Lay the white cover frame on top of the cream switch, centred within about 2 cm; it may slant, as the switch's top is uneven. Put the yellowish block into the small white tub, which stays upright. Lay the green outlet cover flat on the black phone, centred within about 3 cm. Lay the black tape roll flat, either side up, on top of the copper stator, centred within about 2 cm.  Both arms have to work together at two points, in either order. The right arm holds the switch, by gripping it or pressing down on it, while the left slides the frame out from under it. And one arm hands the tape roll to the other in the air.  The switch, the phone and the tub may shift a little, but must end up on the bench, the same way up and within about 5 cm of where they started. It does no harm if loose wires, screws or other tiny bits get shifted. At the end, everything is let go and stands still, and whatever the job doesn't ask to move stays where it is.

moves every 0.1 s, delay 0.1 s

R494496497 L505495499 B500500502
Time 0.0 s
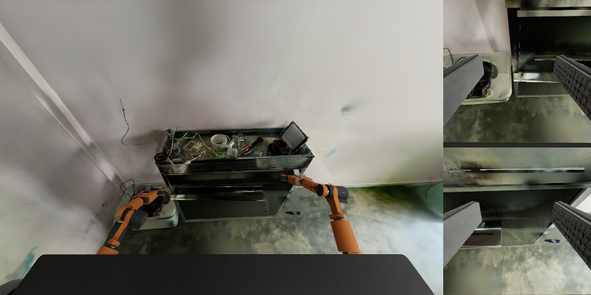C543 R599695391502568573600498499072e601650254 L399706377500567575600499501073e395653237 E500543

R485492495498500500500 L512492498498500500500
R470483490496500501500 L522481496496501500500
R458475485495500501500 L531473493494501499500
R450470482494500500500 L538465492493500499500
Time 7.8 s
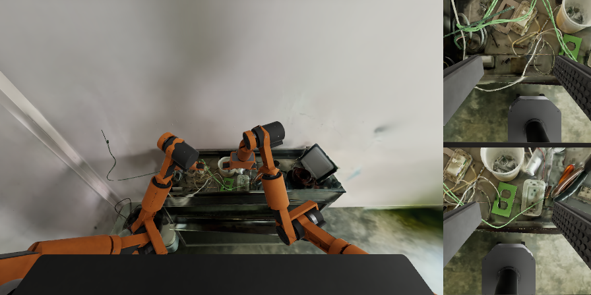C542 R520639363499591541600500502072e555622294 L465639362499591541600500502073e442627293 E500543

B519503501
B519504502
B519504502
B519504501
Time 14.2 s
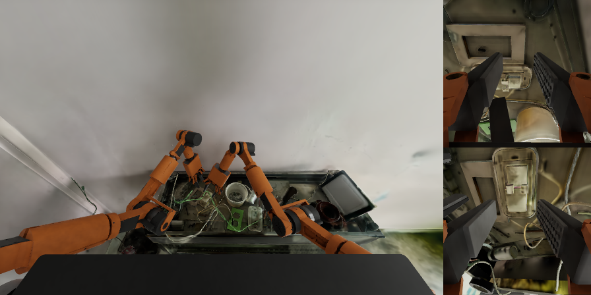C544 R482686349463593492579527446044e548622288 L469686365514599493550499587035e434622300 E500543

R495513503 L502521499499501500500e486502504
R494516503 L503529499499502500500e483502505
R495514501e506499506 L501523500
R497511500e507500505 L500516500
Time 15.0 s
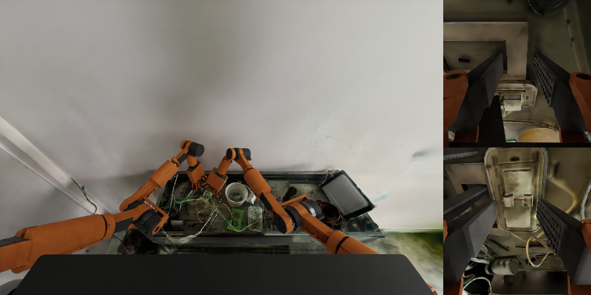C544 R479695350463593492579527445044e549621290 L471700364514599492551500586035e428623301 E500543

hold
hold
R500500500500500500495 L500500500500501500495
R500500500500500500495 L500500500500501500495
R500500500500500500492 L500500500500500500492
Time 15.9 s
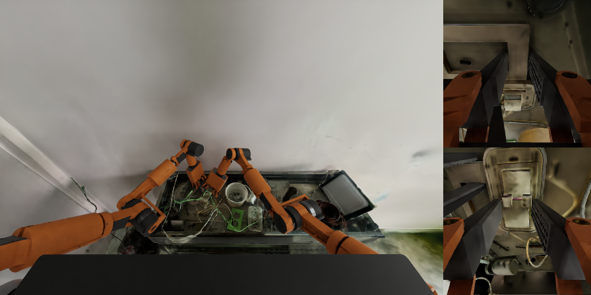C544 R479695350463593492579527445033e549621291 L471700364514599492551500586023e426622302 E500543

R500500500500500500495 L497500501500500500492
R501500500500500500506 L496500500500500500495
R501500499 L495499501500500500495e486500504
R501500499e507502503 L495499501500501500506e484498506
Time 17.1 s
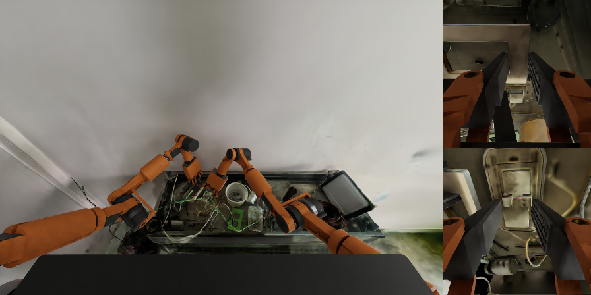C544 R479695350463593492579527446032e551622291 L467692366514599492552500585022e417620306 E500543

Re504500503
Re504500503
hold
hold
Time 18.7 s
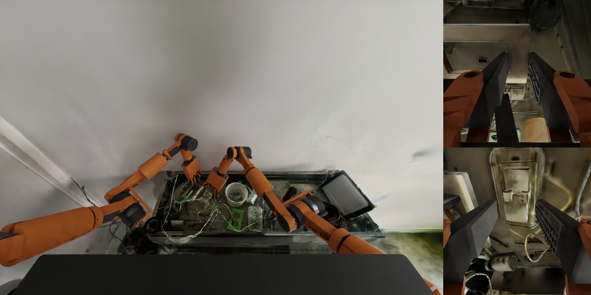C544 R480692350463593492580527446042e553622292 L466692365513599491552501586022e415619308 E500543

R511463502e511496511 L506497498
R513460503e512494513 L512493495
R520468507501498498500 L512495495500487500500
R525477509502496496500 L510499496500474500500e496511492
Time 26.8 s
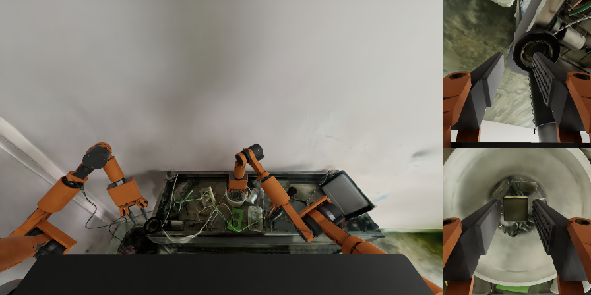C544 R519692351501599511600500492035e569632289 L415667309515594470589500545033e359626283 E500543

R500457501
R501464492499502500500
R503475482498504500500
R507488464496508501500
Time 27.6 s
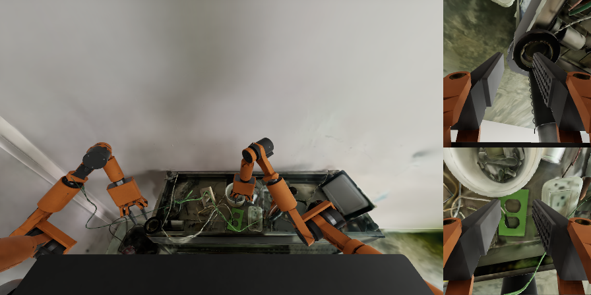C544 R522676329500600501597500474035e569635285 L415667309515594470589500545033e359626283 E500543

R502534489
R502528495
R501520498
R500510500
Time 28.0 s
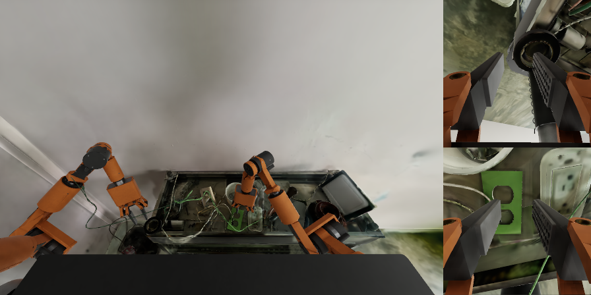C544 R523687324500600499596500471035e572641278 L415667309515594470589500545033e359626283 E500543

R500502500e505500502
Re504500503
hold
hold
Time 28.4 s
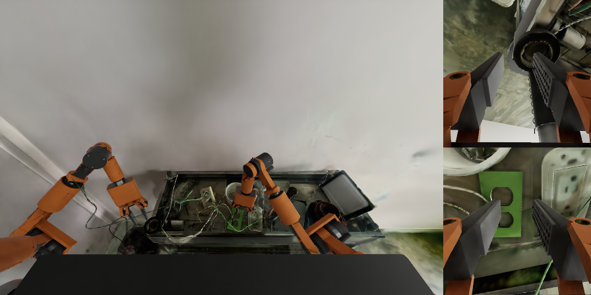C544 R524688324500600499596499471035e573641278 L415667309515594470589500545033e359626283 E500543

hold
R500506500500500501495
R501512500500500501495
R501520501500500500495
R501526502
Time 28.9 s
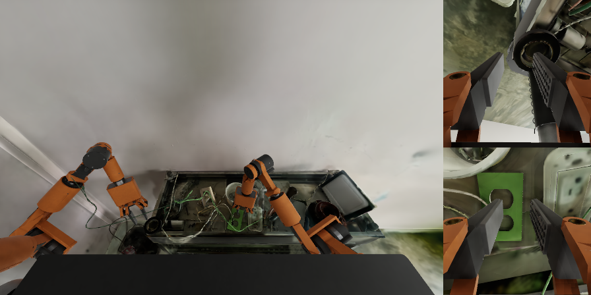C544 R524692324499600500596500471030e574642277 L415667309515594470589500545033e359626283 E500543

R501521501
R501513500
R500510500
R500509500
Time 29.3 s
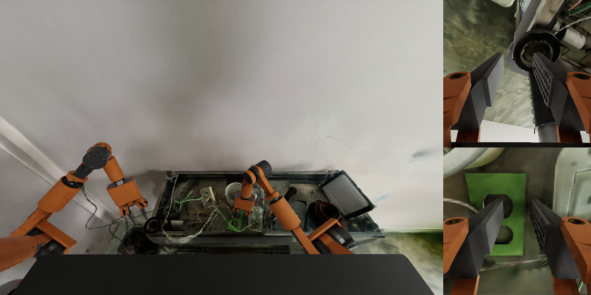C544 R524699325499600500596501471029e575644274 L415667309515594470589500545033e359626283 E500543

R500504500
hold
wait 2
R500501500501500500495
R500501500501500500495
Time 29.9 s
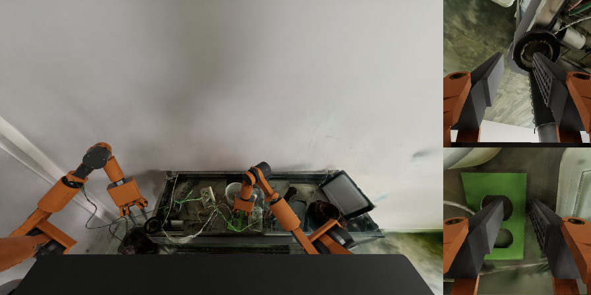C544 R524701325499600500596500471029e575644274 L415667309515594470589500545033e359626283 E500543

R500500500500500500492
R500500500500500500492
R499501500500500501492
R500501499500501500492
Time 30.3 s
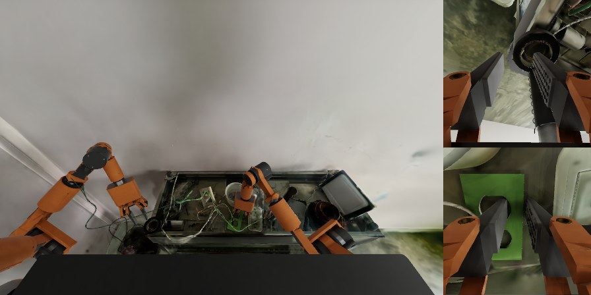C544 R524701325500600500596500471019e575644274 L415667309515594470589500545033e359626283 E500543

R501498500500497500492
R502496498500495500493
R504495498500488500494
R506496498500482500495
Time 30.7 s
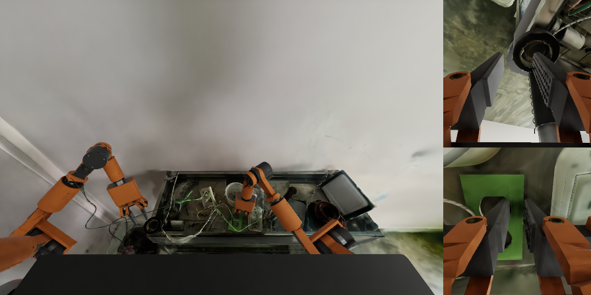C544 R525700324499600500598501478015e577644274 L415667309515594470589500545033e359626283 E500543

R506492499500487500495
R504487499500494500506
R496479496500501500500
R489473493500505500500
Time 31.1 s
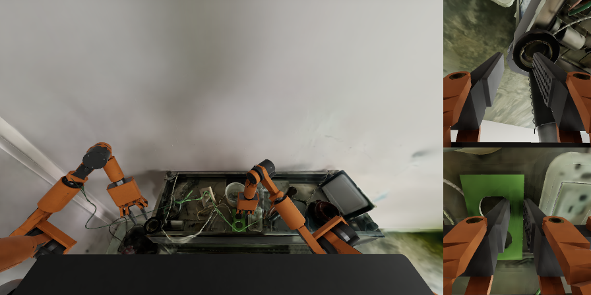C544 R526696323499600500600501493015e579643277 L415667309515594470589500545033e359626283 E500543

R483463493500508500500
R480455493500510500500
R486463499500509500500
R494474504500509500500
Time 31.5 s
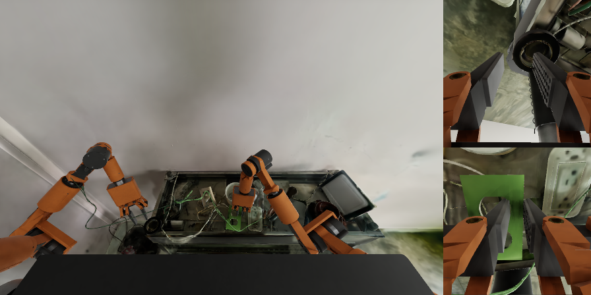C544 R520680321499600500598501480015e571639280 L415667309515594470589500545033e359626283 E500543

R506486514499517501500
R515495523499525502500e508495509
R524501531499530503500e514497510
R530503537498533503500
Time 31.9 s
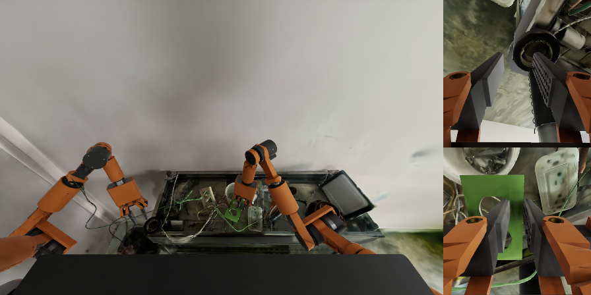C544 R524675328497600499587502451015e569636284 L415667309515594470589500545033e359626283 E500543

R531504538497535503500
R531504538498534503500
R531504539498534502500
R531504539498535502500
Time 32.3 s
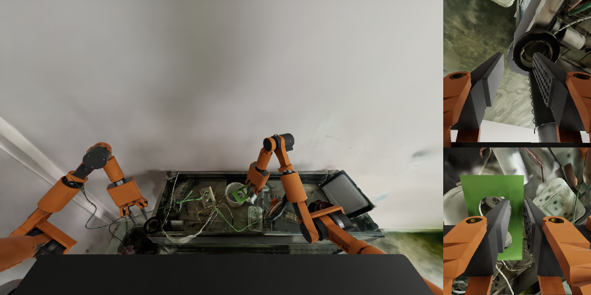C544 R537676344492600498550502413015e574634288 L415667309515594470589500545033e359626283 E500543

R528503535498531503500
R525502532498528503500
R518501522499519501500
R510501513500510501500
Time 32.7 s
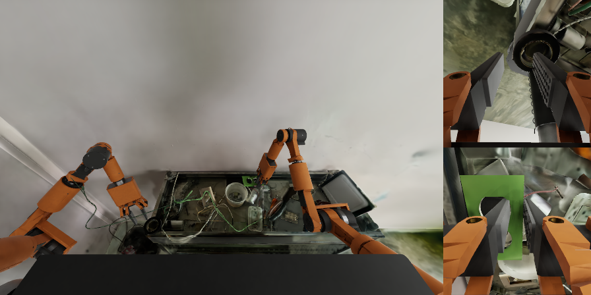C544 R549678359488599500506501400015e577630293 L415667309515594470589500545033e359626283 E500543

R504501506500505501500
hold
hold
hold
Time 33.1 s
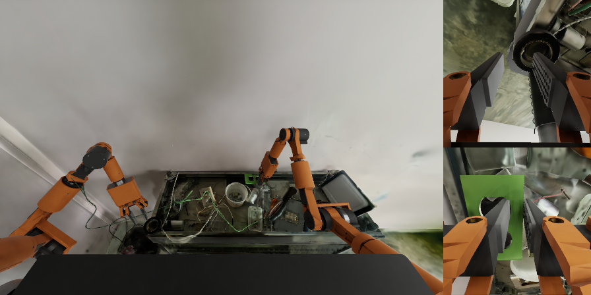C544 R551678361487599500500500400015e578630293 L415667309515594470589500545033e359626283 E500543

R500506500
R500513500
R500523500
R499531500499500499500
R490523503
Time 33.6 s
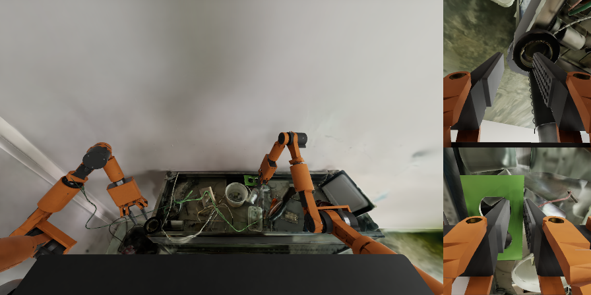C544 R551685362487599501499500400015e578631292 L415667309515594470589500545033e359626283 E500543

R481512506
R474505508
R471502510
R475503508
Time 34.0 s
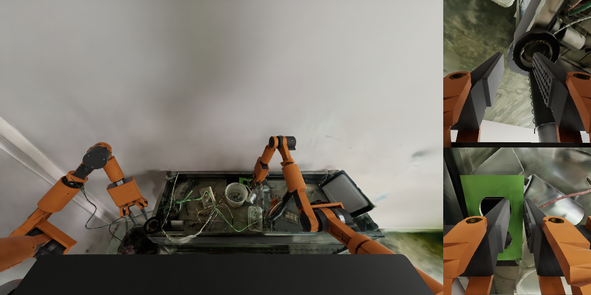C544 R543691364488599500499499400015e573629293 L415667309515594470589500545033e359626283 E500543

R480505504
R484507502
R487509500
R489509499
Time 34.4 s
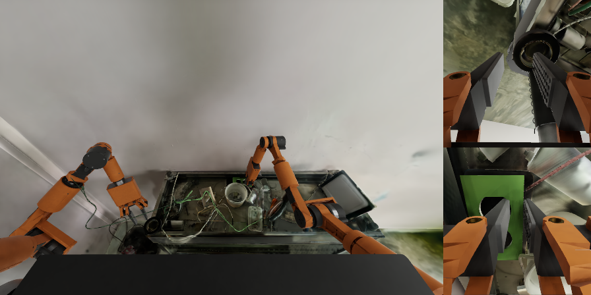C544 R534694366488599500499500400015e569627295 L415667309515594470589500545033e359626283 E500543

R491508499
R495504499
hold
hold
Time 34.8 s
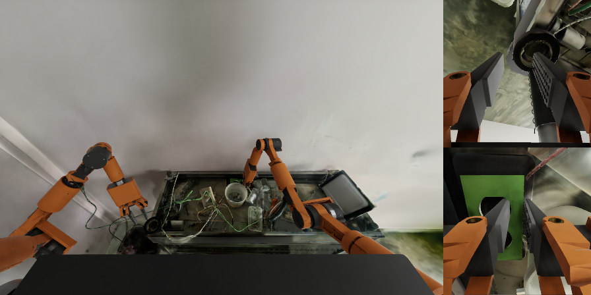C544 R531696366488599500499500400015e567626294 L415667309515594470589500545033e359626283 E500543

hold
hold
R500500500500500500514 L501505498500500500495
R500500500500500500509 L501511496500500500495
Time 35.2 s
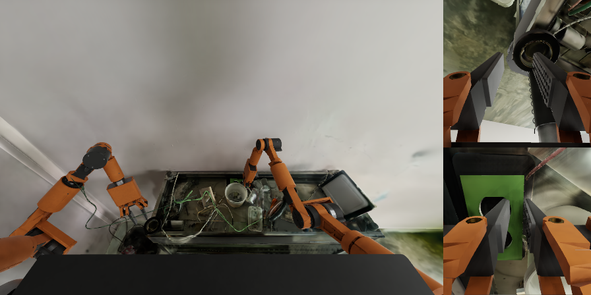C544 R531696366488599500499500400016e567626294 L415667308515594470589500545033e359626282 E500543

R500500500500500500505 L502518493
L503522491
R501492500 L503519492
R501484500 L502513494
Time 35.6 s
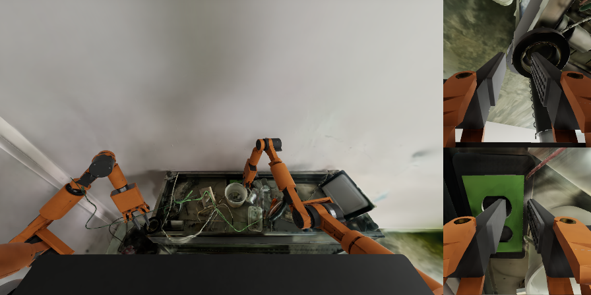C544 R531696366488599500499500400024e567626294 L416675306515594470589500545028e359629278 E500543

R502476500 L502510496
R503470500 L502509497
R504460501e506491511 L500505499
R504452501e506488514 L500502500
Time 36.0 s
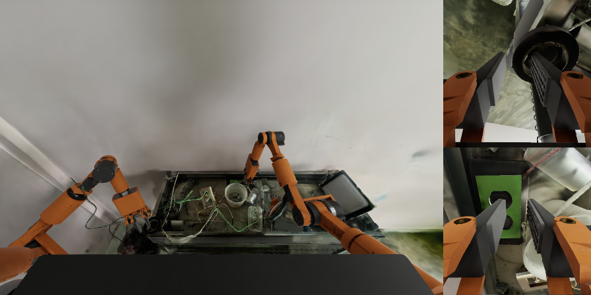C544 R532684365488599500499500400023e567624296 L417678304515594470590499544028e359631276 E500543

R504462501 L500502499
R502476501 L500502499
R501490500 Le495497500
L500502500e495497500
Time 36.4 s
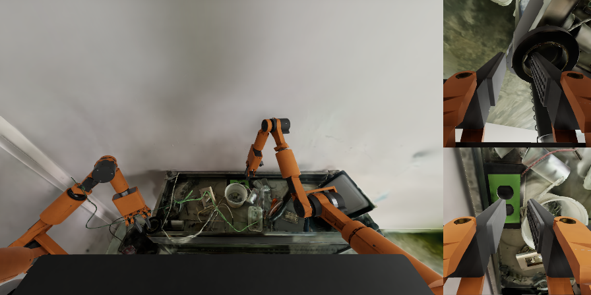C544 R533671366488599500499500400023e568620300 L417678305516594470590499544028e359630276 E500543

hold
L500502499
L500502499
L499502499
L499502499
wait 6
R499498499501498500508 L500503499500499500495
R499497498501496500508 L500505500500499500495
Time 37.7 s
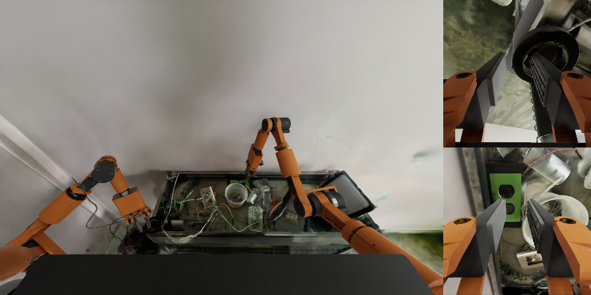C544 R533670366488599500500500400024e568620300 L417678305516594471590499544028e358630276 E500543

R498496495502492499506 L500505499500500500495
R497493494503488498500 L500505499499500501492
R495490491504483498500 L499503499499500501495
R494488489505479498500 L499504499500499500492
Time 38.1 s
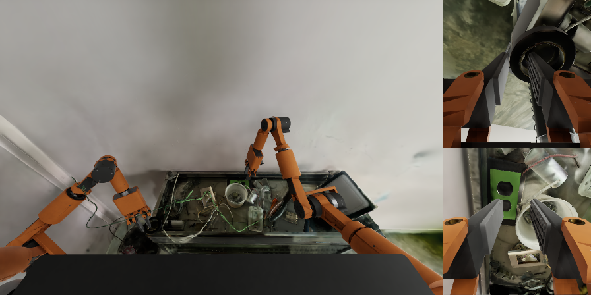C544 R533667363490599502515504401030e569621300 L417678305517594471590498544020e358630276 E500543

R494488488505478498500 L499501498499500501492
R493487488505477498500 L498496501499500501495
R494486488506476498500 L497487504499499500493
R494486487506476498500 L496477508500499500495e495486514
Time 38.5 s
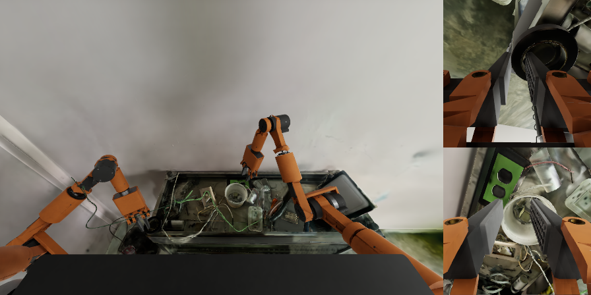C544 R529662358491599507549511414030e570623299 L417677305516594470589499545016e358628278 E500543

R494487487506477497500 L495466519501498500495e496479523
R493487488506477497500 L494458527500497500506
R493486488505476498500 L494451531500496500500
R494486488505476498500 L495448534501496500500
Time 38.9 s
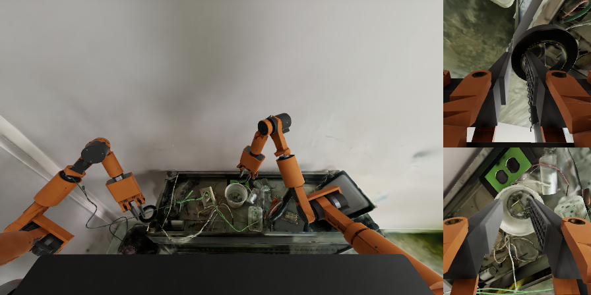C544 R526656352491599513578515439030e572624298 L414662313516594470588500548015e357620287 E500543

R494486488506477498500 L507456529501496500500
R494486487506477498500 L518465523500496500500
R494486487506476497500 L537480514500496500500
R493486488506476497500 L553491508501495500500
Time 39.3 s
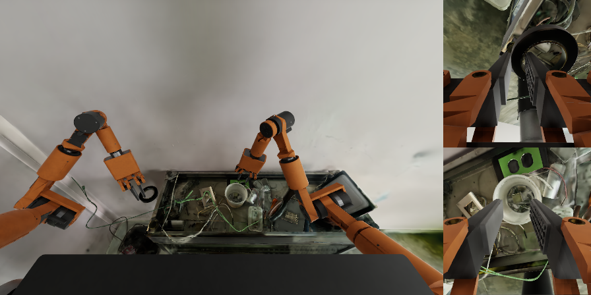C544 R524650347489598518595516473030e574624300 L419645324518594471584500554015e364611301 E500543

R493486488506477498500 L560497504501496499500
R494486488506477498500e499499500 L563499502500497499500
R494486488506476498500e497499500 L564500501500497500500
R492486487505477498500 L565500502500496500500
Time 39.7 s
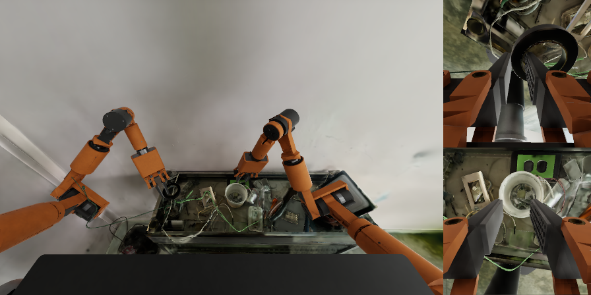C544 R521643342485596522599513511030e576623301 L445644326520594473580500560015e382611309 E500543

R493486487505477497500 L565501501500496499500
R493486488506476498500 L564501501500496500500
R494487489506477498500 L564500501500496500500
R495487489505479498500e496497502 L564500501501496499500
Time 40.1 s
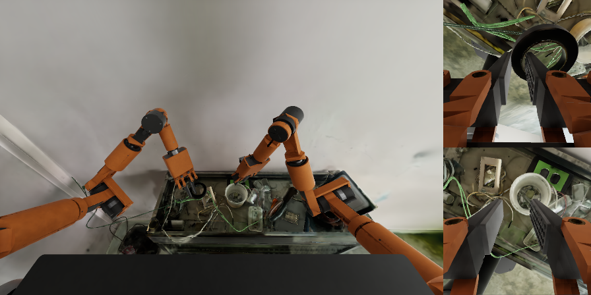C544 R517637336480595524588507547030e576621303 L473644326522594474576501565015e403611313 E500543

R495489491504483498500e494498500 L558500501501496500500
R495491492503487499500 L552500501500497500500
R497494495502491499500 L536500501500498500500
R498497497502494500500 L521500500
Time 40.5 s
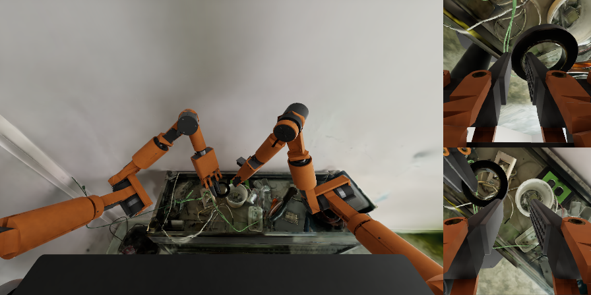C544 R516633332477594524575502567030e576619304 L496645326524594475572500569015e420608315 E500543

R499499498501497500500 L510499500e500493504
Re496502497 L503499500e495495504
Re496502497
hold
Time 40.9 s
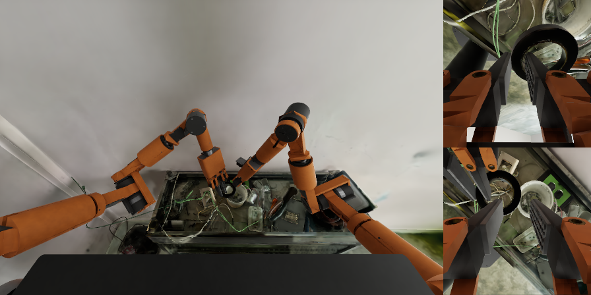C544 R515632332476594524572500570030e575619304 L500644326524594476572500569015e423605315 E500543

hold
hold
R498506503
R496512504
R493521507
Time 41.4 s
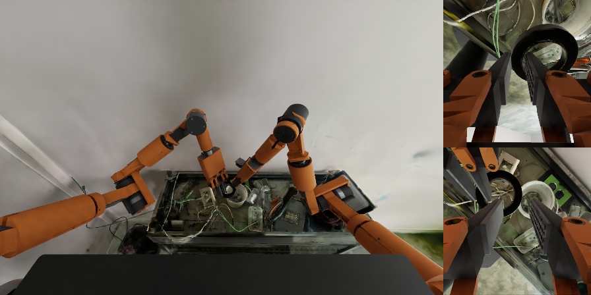C544 R515634332476594524571500570030e575620303 L500644326524594476572500569015e423605315 E500543

R491529510501499500500
R493525508e500516486
R495518505e496512488
R495513503
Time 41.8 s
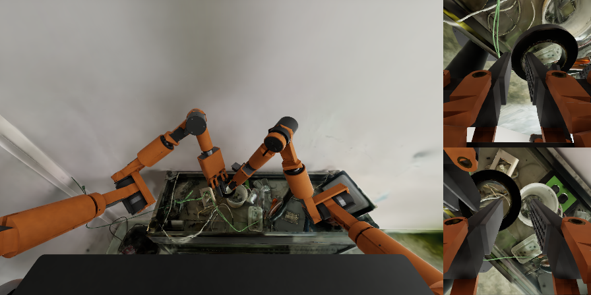C544 R512644336476594525571500571030e577626299 L500645327523594476571500570015e423605315 E500543

R497511503
R499506501
hold
hold
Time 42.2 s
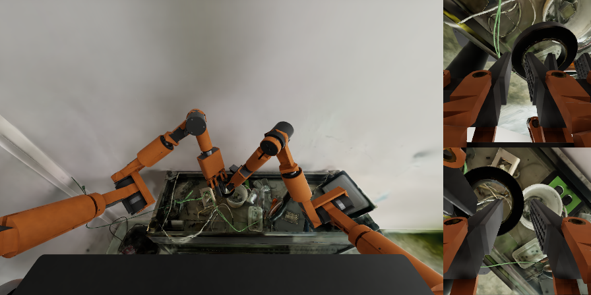C544 R510648336476594524571500570030e577628297 L500645327523594476571500570015e422605315 E500543

hold
R500501500500500500495
R500501500500500500495
R500500500500500500492
R500500500500500500492
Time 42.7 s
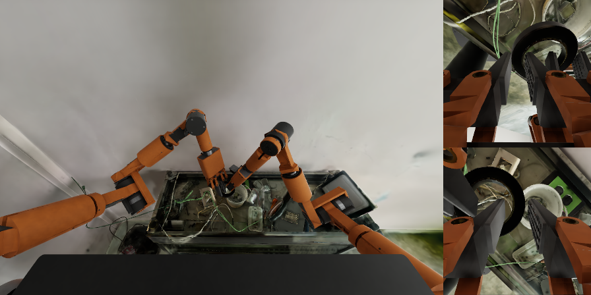C544 R510648336476594525571500570025e577628297 L500645327524594476571500570015e422605315 E500543

R500500500500500500492
R500500500500500500492
R500500500500500500495
R500500500500499500492
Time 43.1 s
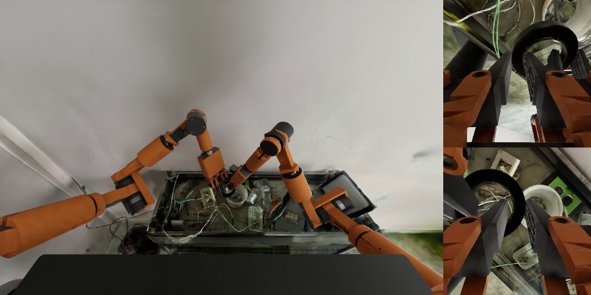C544 R510648337475594525571500570019e577628297 L500645327524594476571500570015e422605315 E500543

R500500500500499500495
R500500500500500500495
R500500500500500500506
hold
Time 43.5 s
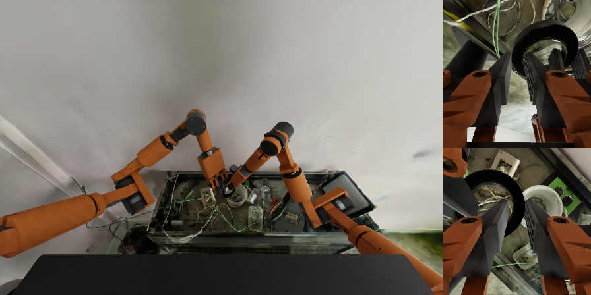C544 R510648337475594525571500570018e577628297 L500645327524594476571500570015e422605315 E500543

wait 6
L500500500500499500514
L500500500500499499514
R500500500500501500506 L500500500500499500510
hold
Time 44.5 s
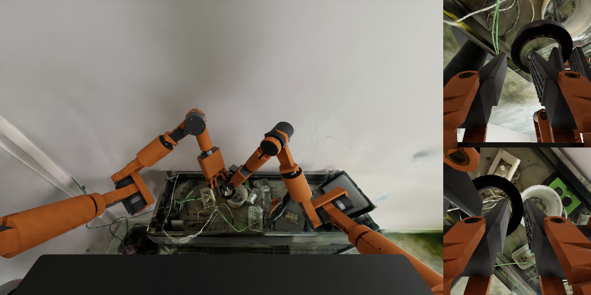C544 R510648337475594525570500571016e577628297 L500644326524594476571499570027e422605315 E500543

hold
hold
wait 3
L499494500
L498488500
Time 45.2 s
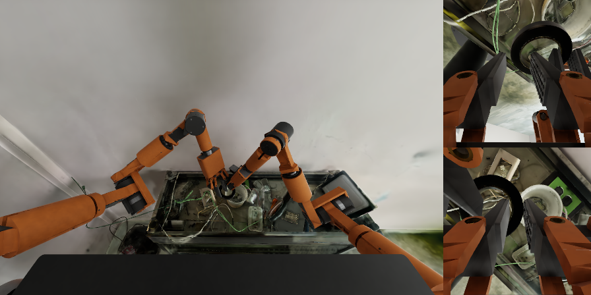C544 R510648337475594525571500571016e577628297 L500644327524594476571500571027e422605316 E500543

R508501499499501500500 L493482501501502500500
R515502497499502499500 L489478502501503501500
R531504493498505499500 L475484505505508503500e483482511
R545506490497507499500 L462492507509513505500e475485510
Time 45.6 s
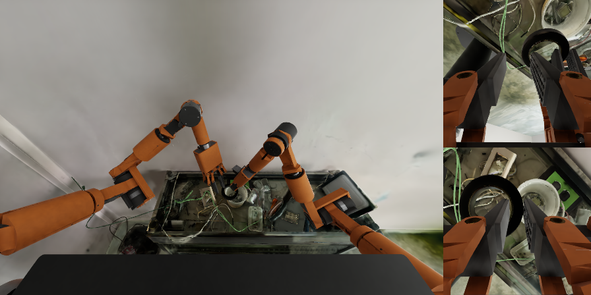C544 R515648336477594524573500569016e580629296 L496637327522595477574499567027e421601318 E500543

R556508489497509498500e527514487 L450494510511516507500
R562508487497510497500e531514485 L443494511513518509500
R562508486497510498500 L448494510512516508500
R563508487496509498500 L455494509510514506500e481504499
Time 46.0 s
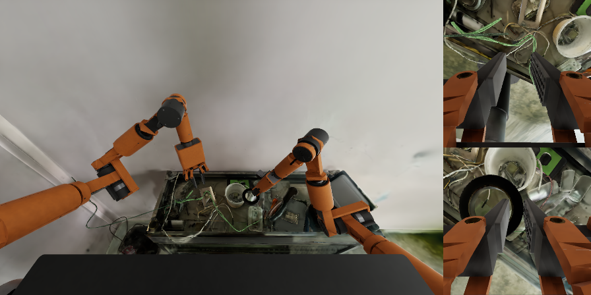C544 R540651330483596523581501558016e592634291 L475634331508599490589498546027e409596321 E500543

R563508487496509498500 L469496507507510504500e491509496
R563508487497510498500 L482499503504505503500
R564508486496510497500 L492500501502502502500
R564508486496510497500 L498500500
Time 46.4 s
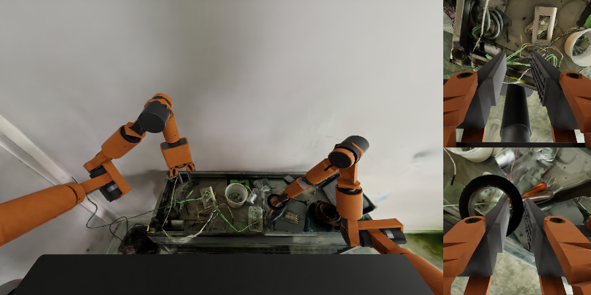C544 R567655324489597519589501546016e610637283 L463632334501600499594499535027e404597321 E500543

R563508486497510498500 Le506507497
R563508486497510498500e552496472 Le507509497
R558507487496509498500e549493473
R553506489497508498500
